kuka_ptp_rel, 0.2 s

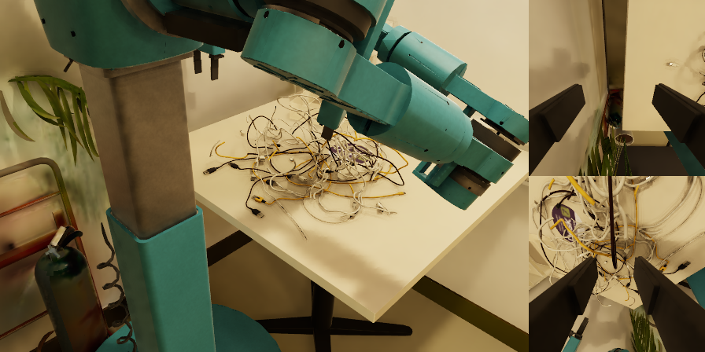R joints 148 -79 17 109 52 -87 -21, 408 -100 175, 18 34 -92, -92 -27 -28, 37. L joints -117 -87 105 -107 -13 134 -22, 458 424 164, -3 0 -100, 0 -100 0, 72. Camera -332 -653 616, 59 61 -53, 72 -69 0

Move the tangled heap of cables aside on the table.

R: PTP_REL {A1 -1.90, A2 -0.86, A3 0.43, A4 -1.57, A5 -1.96, A6 0.26, A7 -1.66}
R: GRIP(35.5)
